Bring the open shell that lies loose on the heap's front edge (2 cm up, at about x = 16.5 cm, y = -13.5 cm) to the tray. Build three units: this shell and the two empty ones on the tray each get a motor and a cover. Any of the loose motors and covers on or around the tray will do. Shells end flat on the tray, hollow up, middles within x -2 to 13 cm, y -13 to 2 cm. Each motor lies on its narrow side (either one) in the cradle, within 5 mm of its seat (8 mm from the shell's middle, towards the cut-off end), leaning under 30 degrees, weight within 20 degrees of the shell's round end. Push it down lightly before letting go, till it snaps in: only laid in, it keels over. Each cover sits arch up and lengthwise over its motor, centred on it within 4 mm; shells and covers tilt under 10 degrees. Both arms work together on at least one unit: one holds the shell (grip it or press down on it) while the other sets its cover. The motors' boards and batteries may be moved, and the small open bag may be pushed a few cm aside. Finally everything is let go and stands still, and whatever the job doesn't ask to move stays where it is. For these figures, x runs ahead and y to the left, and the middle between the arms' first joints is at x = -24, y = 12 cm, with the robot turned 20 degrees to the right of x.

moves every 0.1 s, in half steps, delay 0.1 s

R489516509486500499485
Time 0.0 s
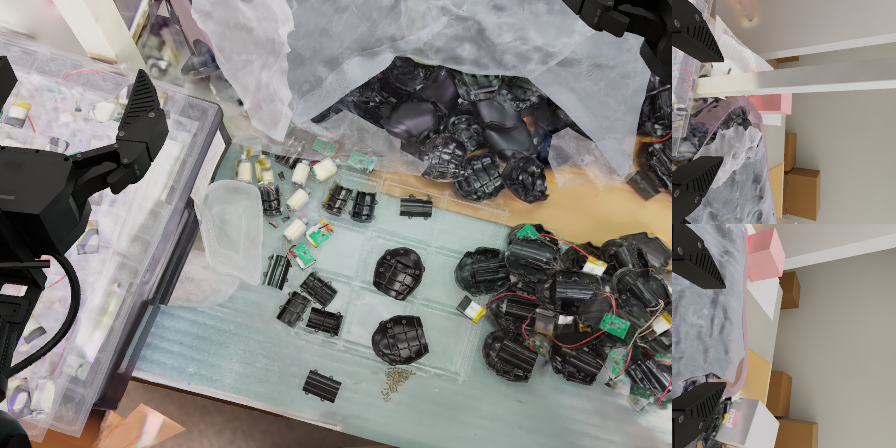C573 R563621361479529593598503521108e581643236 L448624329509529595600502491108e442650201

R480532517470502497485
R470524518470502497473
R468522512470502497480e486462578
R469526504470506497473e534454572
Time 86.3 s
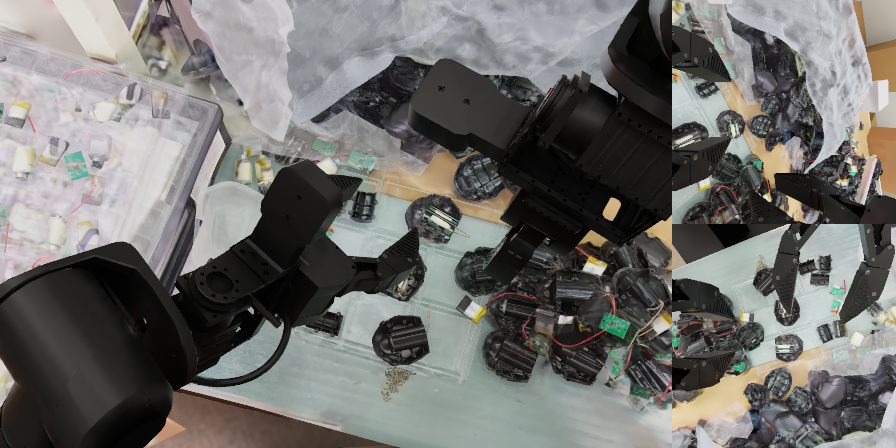C573 R543655295500600500554500584041e608561277 L513662307553564556572500431071e425644219

hold
hold
hold
hold
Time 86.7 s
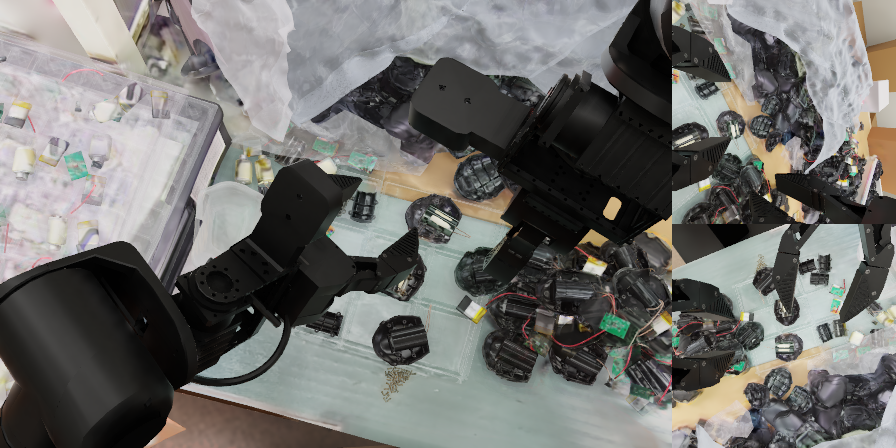C573 R543655296500600500554500584041e608561277 L513662307553564555572500431071e425644219

hold
hold
hold
hold
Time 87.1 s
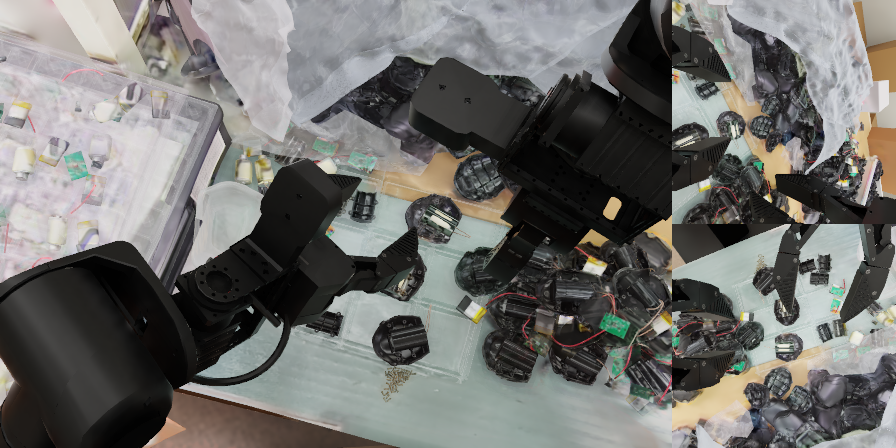C573 R543655296500600500554500584041e608561277 L513662307553564556572500431071e425644219

hold
hold
hold
hold
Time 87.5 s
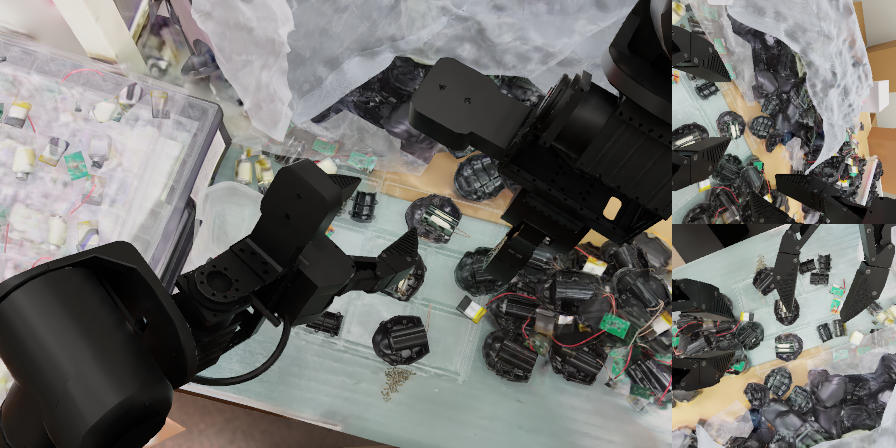C573 R543655296500600500554500584041e608561277 L513663307553564556572500431071e425644219

hold
hold
hold
hold
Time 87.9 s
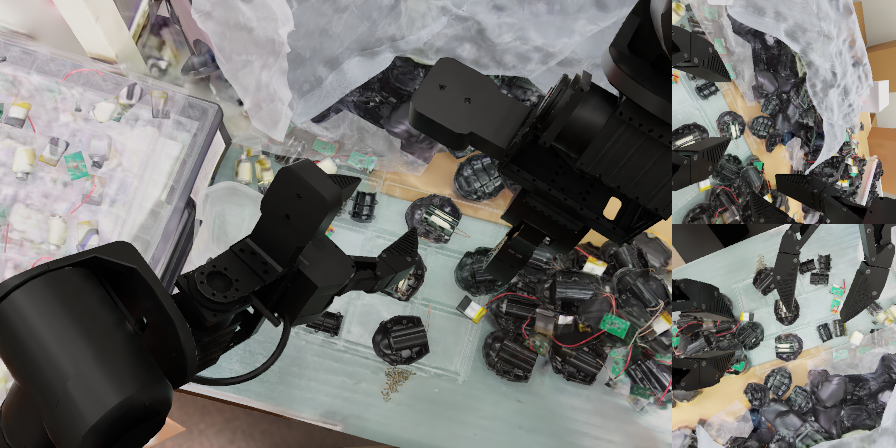C573 R543655296500600500554500584041e608561277 L513663307553564556572500431071e425644219

done
